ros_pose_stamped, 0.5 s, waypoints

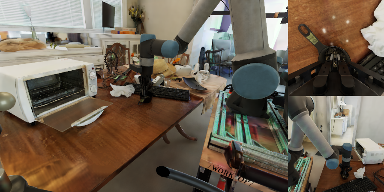R 479 -63 57, 0 0 -100, 72 -69 0, 8. Camera 287 674 374, 23 -88 -41, -96 -28 4
pose: {position: {x: 0.4794, y: -0.0627, z: 0.0566}, orientation: {x: 0.919, y: 0.394, z: 0.001, w: 0.002}}
gripper: {position: 0.0079}

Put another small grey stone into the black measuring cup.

pose: {position: {x: 0.4789, y: -0.0626, z: 0.0473}, orientation: {x: 0.919, y: 0.395, z: 0.000, w: 0.001}}
gripper: {position: 0.0000}
